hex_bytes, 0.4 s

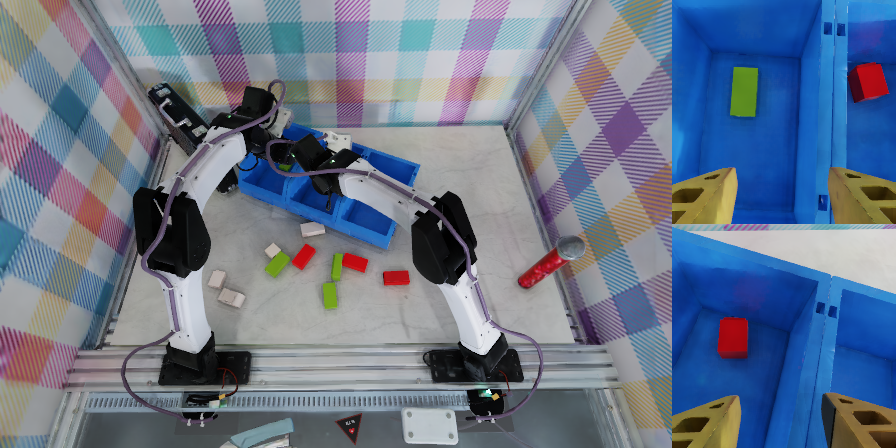R 12 708 568, 23 67 70, 97 -15 -17, 44. L -151 689 614, 22 84 50, 94 -3 -35, 48. Camera 852, -1 87 50, 100 1 0

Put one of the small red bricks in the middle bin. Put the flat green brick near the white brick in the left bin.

727A627698AB6946D78A66179876FD8657AD752774
